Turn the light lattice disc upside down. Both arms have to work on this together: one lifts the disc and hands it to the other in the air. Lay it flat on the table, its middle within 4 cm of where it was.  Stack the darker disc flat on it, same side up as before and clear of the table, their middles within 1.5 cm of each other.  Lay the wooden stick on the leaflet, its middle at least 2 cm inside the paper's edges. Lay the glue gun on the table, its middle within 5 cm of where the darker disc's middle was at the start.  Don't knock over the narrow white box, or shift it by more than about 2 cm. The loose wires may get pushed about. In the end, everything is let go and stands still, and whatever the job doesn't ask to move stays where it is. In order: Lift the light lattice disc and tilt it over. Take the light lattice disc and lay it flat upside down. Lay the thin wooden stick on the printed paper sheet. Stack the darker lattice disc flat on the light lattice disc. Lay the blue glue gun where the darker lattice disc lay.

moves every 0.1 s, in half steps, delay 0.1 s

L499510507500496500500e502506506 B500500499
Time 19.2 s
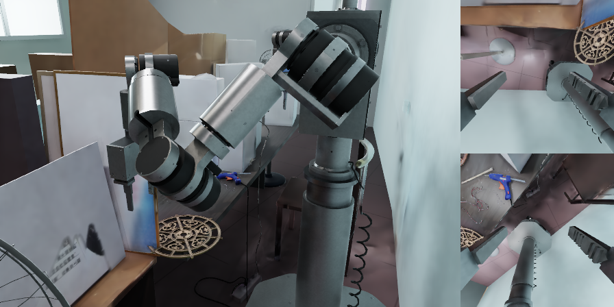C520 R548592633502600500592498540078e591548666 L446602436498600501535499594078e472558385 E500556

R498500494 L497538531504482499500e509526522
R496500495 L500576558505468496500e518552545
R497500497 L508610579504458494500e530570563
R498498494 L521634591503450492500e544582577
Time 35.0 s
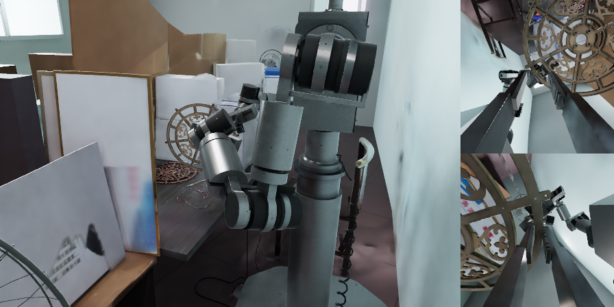C520 R500592551482506402591464481011e577592631 L493592532520526594409470528026e505591407 E500556

R556644525556484540490e537508505
R560646538558478541490e537508505
R564646552558470541490e537506505
R567640563558466539490e539506505
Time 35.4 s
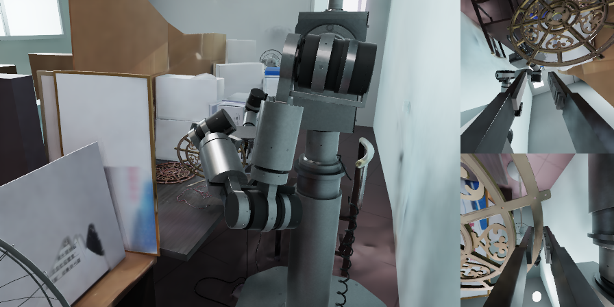C520 R514627559490547413599507492011e586594632 L493591532520526594409470528026e505591407 E500556

R568628573557460537490e541506504
R567618584557456535490e539504505
R565604591555454531490e542502506
R562588596552452526490e541502504
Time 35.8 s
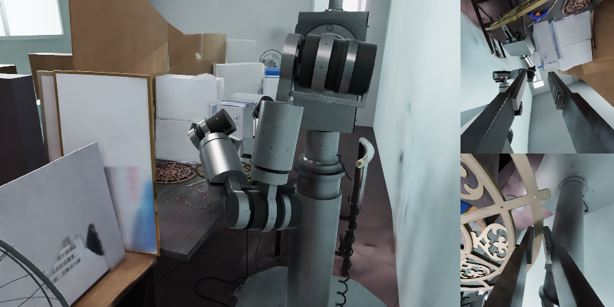C520 R527650574497575434592528528011e593595633 L493591532520526594409470528026e505591407 E500556

R557574598549450523490e539500505
R552558597546450520490e539498505
R547544592543452516490e537498504
R541532586539456513490e535498504
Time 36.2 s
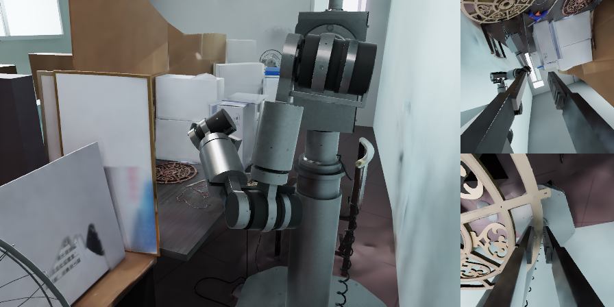C520 R539665595502594465567525570011e601595634 L493591532520526594409470528026e505591407 E500556

R534522578535460510490e530498503
R528512567529464506490e524498503
R523506556526470503490e520498502
R516504545520476502490e517498501
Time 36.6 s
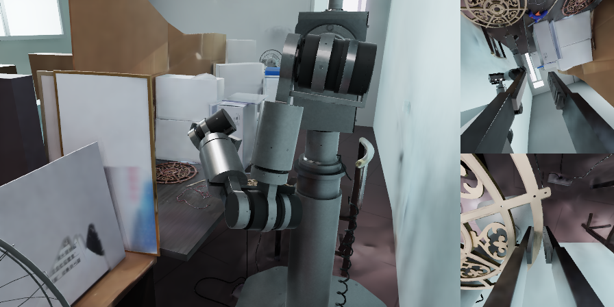C520 R547669611502599490542508591011e607595635 L493591532520526594409470528026e505591407 E500556

R511502530513482502490e513498502
R507500517509490502490e509498502
R504500505e504500499
R501500502
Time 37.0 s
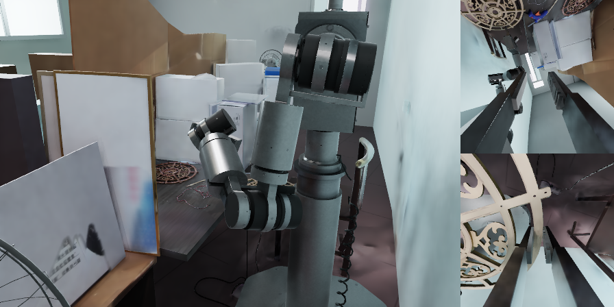C520 R549670616501600500531500595011e609594635 L493591532520526594409470528026e505591407 E500556

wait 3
B504502505
B508506511
B511509516
B514512519
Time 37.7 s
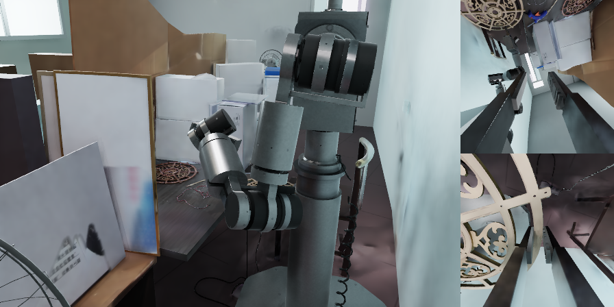C520 R547670616501600500529500596011e607594635 L492591531519526595408470527026e505591405 E500556

B514513520
B515513521
B515513521
B515513521
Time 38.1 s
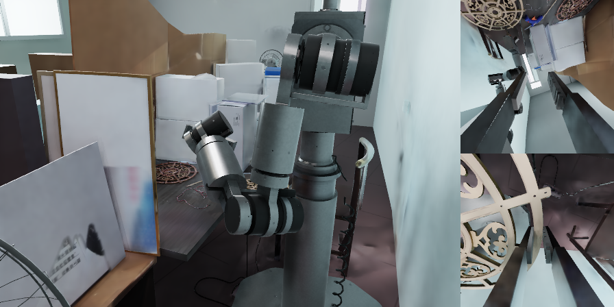C520 R539670613501600500526500596011e599594634 L488591526516526595408470524026e505591401 E500556

B515513521
B514513521
B514513521
B514513521
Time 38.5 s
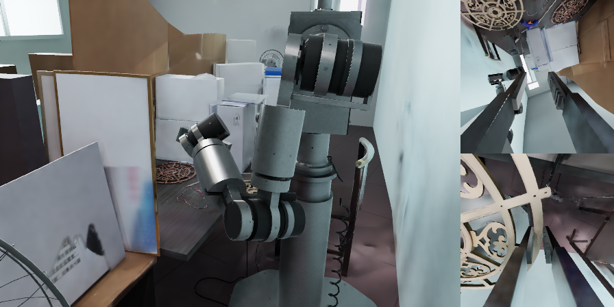C520 R531670609501600500522500597011e590594633 L483591521512526596407470520026e505591396 E500556

B515513521
B515513521
B515513521
B515513521
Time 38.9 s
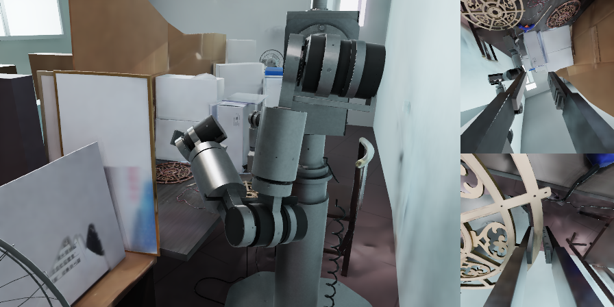C520 R523670605501600500519500598011e581594631 L479591515508526596406470516026e506591392 E500556

B515513521
B515513521
B515513521
B515513521
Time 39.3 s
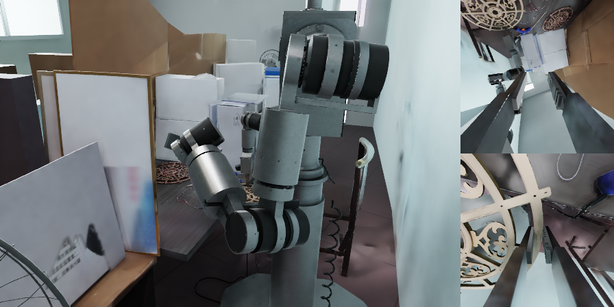C520 R516670601501600500515500599011e573594629 L474591509504526596405470512026e506591387 E500556

B514513521
B514513521
B514513521
B515513521
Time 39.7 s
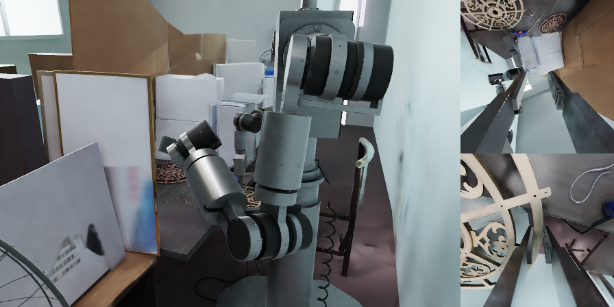C520 R508670596501600500511500599011e564594627 L470591503501526596405470509026e507591382 E500556

B515513521
B515513521
B515513521
B515513521
